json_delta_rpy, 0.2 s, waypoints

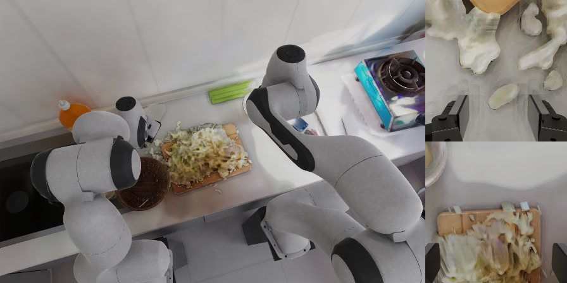R 336 -270 516, 1 2 -100, -100 0 -1, 85. L 496 189 228, 0 1 -100, -79 61 0, 46. Camera -44 32 1372, 36 -11 -93, -28 -96 0

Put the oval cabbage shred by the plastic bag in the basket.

{"left": {"position": {"x": 1.0, "y": -1.0, "z": -7.8}, "rotation": {"roll": -0.4, "pitch": 0.0, "yaw": -1.7}}}
